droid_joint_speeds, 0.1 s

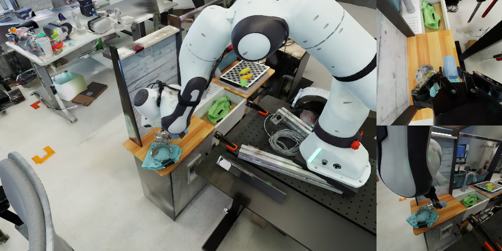R joints 37 56 -12 -99 -22 137 -37, 537 174 89, -3 -49 -87, -100 9 -2, 47. Camera -13 716 898, 48 -53 -70, -74 -67 0

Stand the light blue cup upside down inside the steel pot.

[-0.80, -0.37, 0.61, -0.54, 0.51, 0.87, -0.40, 0.91]
